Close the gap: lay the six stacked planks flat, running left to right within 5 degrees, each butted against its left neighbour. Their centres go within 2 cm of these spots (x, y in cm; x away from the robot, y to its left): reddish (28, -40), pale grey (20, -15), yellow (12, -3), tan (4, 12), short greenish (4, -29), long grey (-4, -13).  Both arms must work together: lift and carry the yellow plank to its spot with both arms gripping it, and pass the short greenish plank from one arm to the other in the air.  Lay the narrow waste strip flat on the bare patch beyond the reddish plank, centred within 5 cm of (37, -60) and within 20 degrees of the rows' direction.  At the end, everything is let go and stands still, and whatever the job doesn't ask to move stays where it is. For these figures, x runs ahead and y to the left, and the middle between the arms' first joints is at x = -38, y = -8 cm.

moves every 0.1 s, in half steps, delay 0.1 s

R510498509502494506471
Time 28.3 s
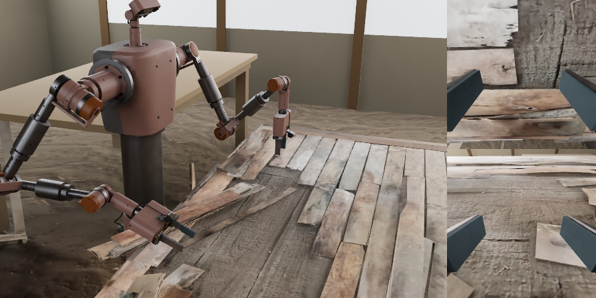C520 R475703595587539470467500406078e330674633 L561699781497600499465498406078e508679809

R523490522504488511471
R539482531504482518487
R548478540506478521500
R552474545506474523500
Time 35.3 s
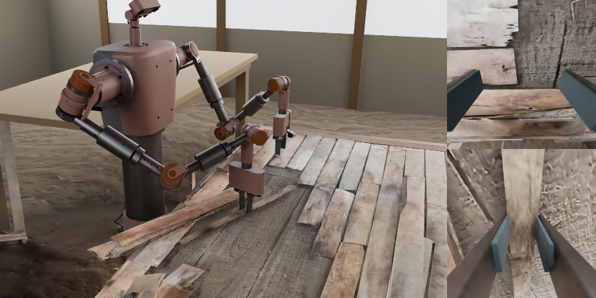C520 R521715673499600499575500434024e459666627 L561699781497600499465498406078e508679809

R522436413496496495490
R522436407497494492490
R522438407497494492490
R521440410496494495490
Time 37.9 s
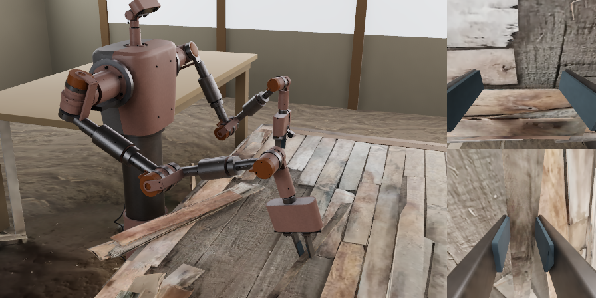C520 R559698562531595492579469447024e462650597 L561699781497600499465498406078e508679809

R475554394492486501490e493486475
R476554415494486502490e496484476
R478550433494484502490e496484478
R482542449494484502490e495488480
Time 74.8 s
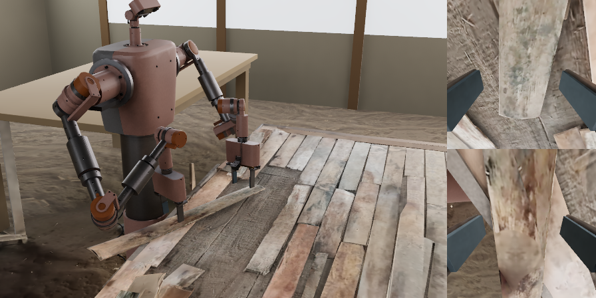C520 R459710649509599505567498426078e418677583 L517707702502599490430509571078e513670783

L486512490500510500500e494502496
L497502497
hold
hold
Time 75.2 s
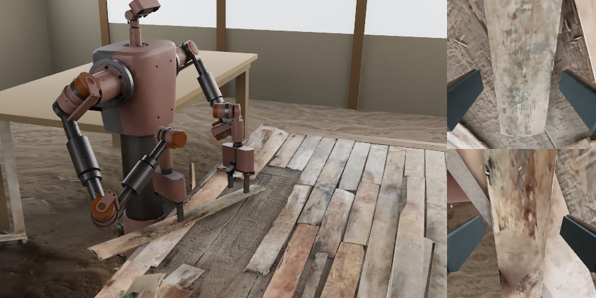C520 R459710649509599505567498426078e418677583 L515709701502599490433509574078e512670782

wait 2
R500504500 L500502500
R498508501498498501500 L500506500
R498508501 L500508500
R500506500 L500506500e478516499
R500506500 L500506500e475518496
R498506501 L498506501
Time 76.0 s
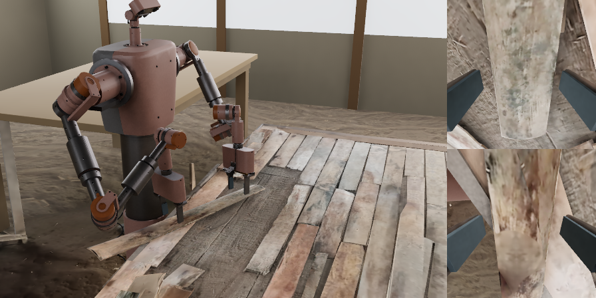C520 R458711649509600505568498427078e417677583 L515710701502599490433509574078e510672782

R498504501 L498504501
R500504500 L500504500
R500506500e493508509 L500504500
R500506500e491510512 L500504500e485510501
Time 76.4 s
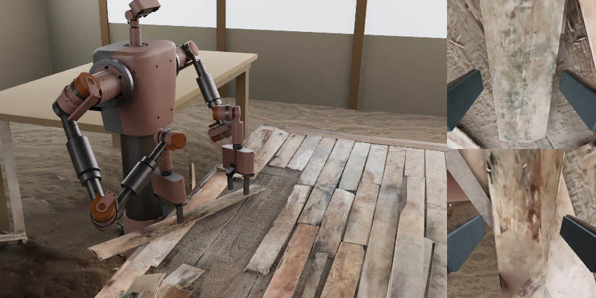C520 R458712649509600505568498427078e417678584 L515711701502599490433509574078e509673782

R500506500 L500504500e485512499
R500504500 L498506501
R500504500 L500504500
R500506500 L500504500
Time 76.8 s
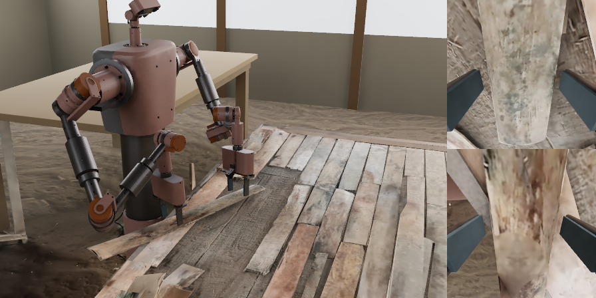C520 R458713649508600505568498427078e415679584 L515712701502599490433509574078e507674782

R500506500 L500506500
L500504500
hold
Le492506501
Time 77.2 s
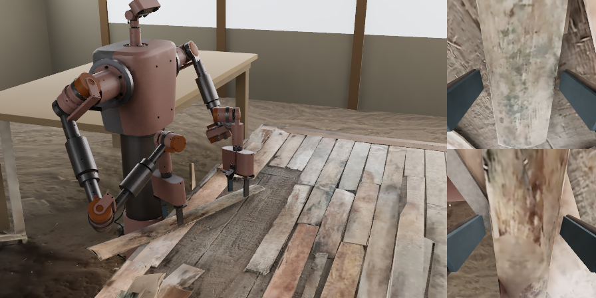C520 R458714649509600505568498427078e415679584 L515712701502599490433509574078e507674782

Le492506501
hold
hold
hold
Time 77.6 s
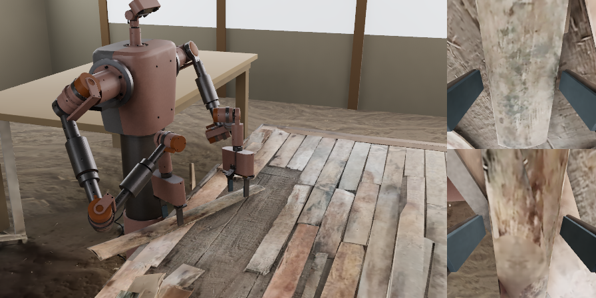C520 R458714649509600505568498427078e415679584 L515713701502599490433509574078e506675782

R501506497 L501506502
R501510497 L499512503
R501512497 L498514501
R500512500 L500514500
R500510500 L500510500
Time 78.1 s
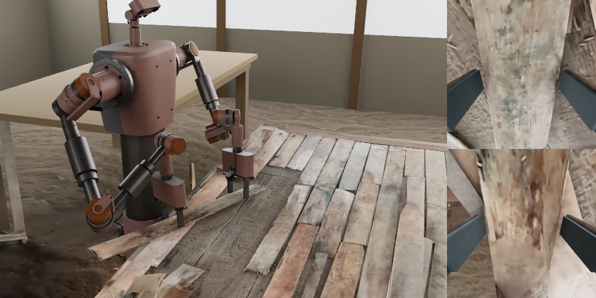C520 R458716649509599505568498427078e413679584 L514715701502599490433509574078e505675782

R500506500 L500508500
Le490508501
Le490508501
R500500500501500502460 L499500503499498498460
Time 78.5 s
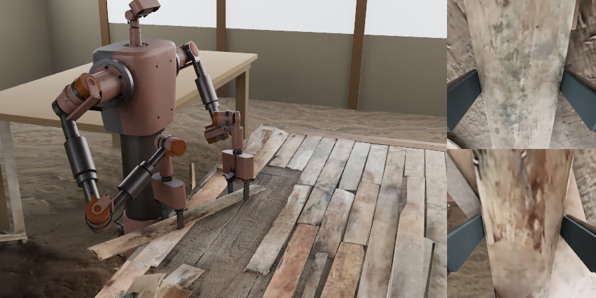C520 R458717649509600505568498427078e413679584 L515716701502599490433509574078e504676783

R500500500501500502460 L500500500499498498460
R500500500500500500460 L500500500500500500460
R500500500500500500460 L500500500498500501460
R500500500500500500460 L500500500498500501460
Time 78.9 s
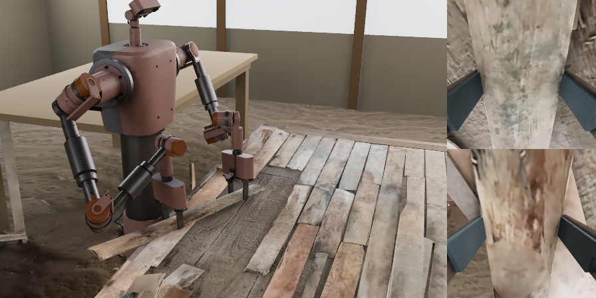C520 R459717649508600505568498427071e413679584 L514716701502599490432509573072e504676783

R500478500 L501478502
R503456501e528502518 L503456501
R529444509500496500490e558498530 L521442518499496498490
R553442517500490500490 L537440533499490498490
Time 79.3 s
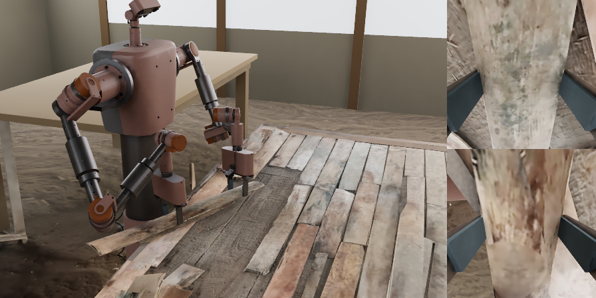C520 R459712649508600505569498428071e417679586 L515711702501599490432509573072e505675782

R569444522500490500490 L548442544500488500490
R575444526500488500490 L551444548500488500490
R580444527500488500490 L552444549499488498490e546476528
R579444525500488500490 L551444548499488498490e549470531
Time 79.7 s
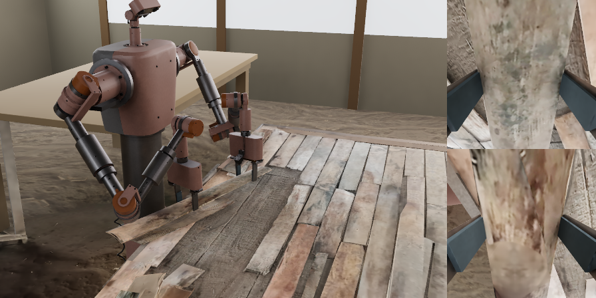C520 R472701654507600505575498433071e434674593 L524699711503599490426509567072e510672784

R577444525499488498490 L554444549499488498490
R578444527499488498490 L553444547500488500490
R580444527500488500490 L551444548498488501490
R580444527500488500490e564460547 L551444548497486499490e546464533
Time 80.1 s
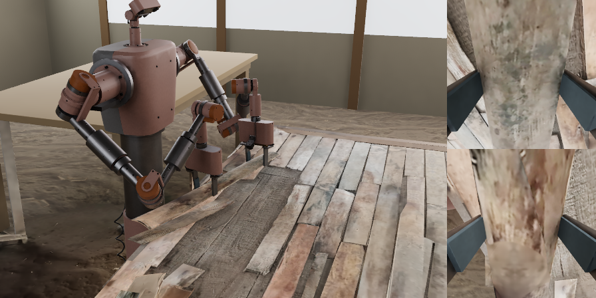C520 R488690659507600506580498441071e450666599 L534688720504599490421509560072e518667789

R580446527500488500490e557462552 L551444548499486498490e548460534
R578446527502488499490 L551444548502488499490
R558468520502492499490 L538466535500492500490
R536490512500496500490 L525490521497494499490
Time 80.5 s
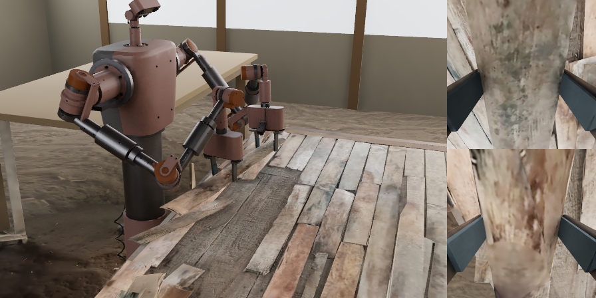C520 R505679665507600507586498449071e462657608 L544677730505599491415509552072e526660794

R527500511500496500490e507504531 L519502517
R529502509500496500490e504508535 L516502515500496500490e513492525
R527502511 L517500517e513490525
R527502511500496500490 L519500519500496500490
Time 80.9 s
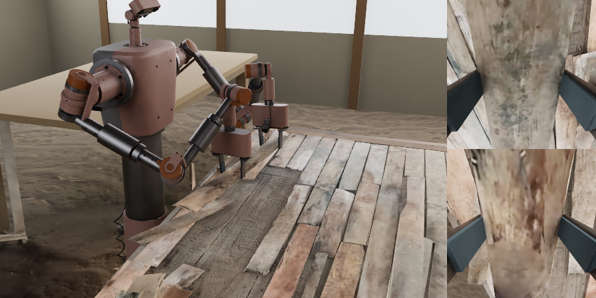C520 R510679667506600507588498452071e464656612 L548678734505599491413509549072e528659797

R519502506 L513500512
R517510505e499508520 L510508509
R517518505500498500490e495514523 L510518509500498500490
R517522507 L513522512500496500490
